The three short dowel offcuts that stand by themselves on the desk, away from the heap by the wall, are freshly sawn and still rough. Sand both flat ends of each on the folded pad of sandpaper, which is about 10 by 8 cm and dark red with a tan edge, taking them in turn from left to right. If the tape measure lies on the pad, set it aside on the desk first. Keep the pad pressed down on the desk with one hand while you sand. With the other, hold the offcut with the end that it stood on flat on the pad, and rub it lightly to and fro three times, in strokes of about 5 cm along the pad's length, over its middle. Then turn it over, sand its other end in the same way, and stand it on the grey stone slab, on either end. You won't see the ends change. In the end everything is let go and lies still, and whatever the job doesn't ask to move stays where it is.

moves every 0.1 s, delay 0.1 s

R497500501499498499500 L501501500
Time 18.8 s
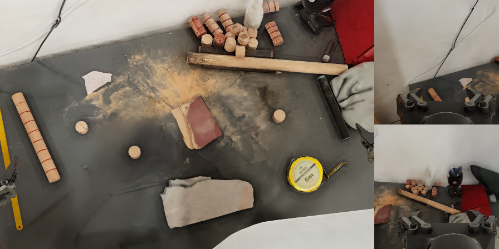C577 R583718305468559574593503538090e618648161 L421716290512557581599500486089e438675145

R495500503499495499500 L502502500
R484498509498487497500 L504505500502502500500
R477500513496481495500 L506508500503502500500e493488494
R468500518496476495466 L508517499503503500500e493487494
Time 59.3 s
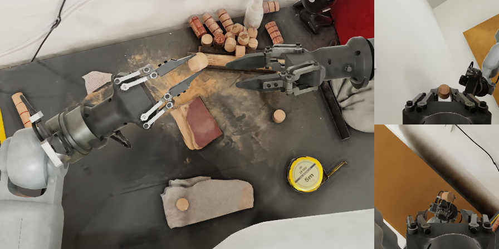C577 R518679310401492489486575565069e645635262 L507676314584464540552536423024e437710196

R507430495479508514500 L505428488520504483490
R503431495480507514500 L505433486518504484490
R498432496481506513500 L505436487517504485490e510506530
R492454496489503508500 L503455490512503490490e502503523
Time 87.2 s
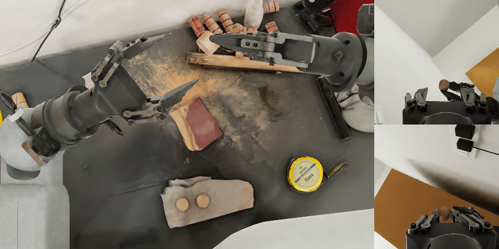C577 R507644309407463502466586538023e646634260 L502650305576438519557550435069e444713202

R502489500497501502490 L502486501503499498500
R500496501 L499490499e496500502
L497493499e494499501
L497494499
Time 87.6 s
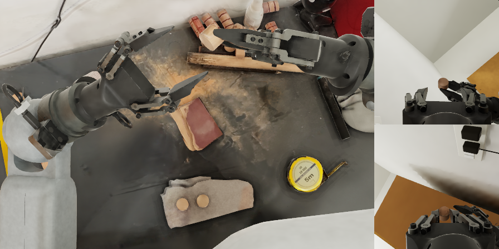C577 R508640309408460504464587535023e647633258 L504646306575436517558550436069e445714205

L497493499
L497494500
L497495500
L498497500
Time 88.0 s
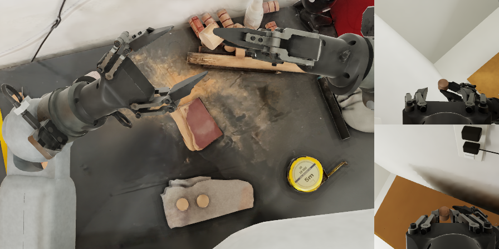C577 R508640309408460504464587535023e647633258 L504646306574435517558551437069e444714205

L499498500
hold
hold
hold
L506495501500500500479
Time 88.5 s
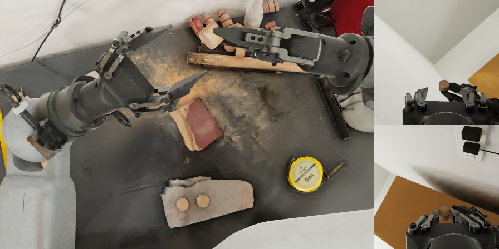C577 R508640309408460504464587535023e647633258 L503645306574435517559551437069e445714206

L512490502500500500479
L515487501500500500485
L515488501e494500507
L512491500e487498506
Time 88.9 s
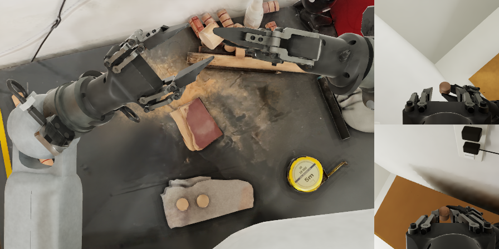C577 R508640309408460504464587535023e647633258 L507641307574435517560551438049e446714207

L510495499
L506498499500501501461
L504499500499501500461
L503500500499501500471e492498501
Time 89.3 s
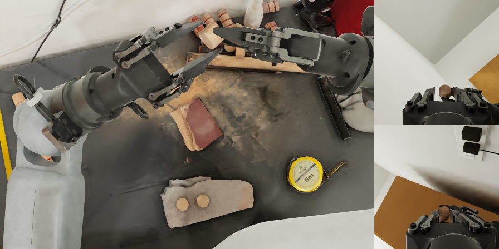C577 R508640309408460505464587535023e647633258 L510639307574435517559551437031e443714209

L501500500500500500487e491498501
L501501500500500500487
L501501500500500500487
hold
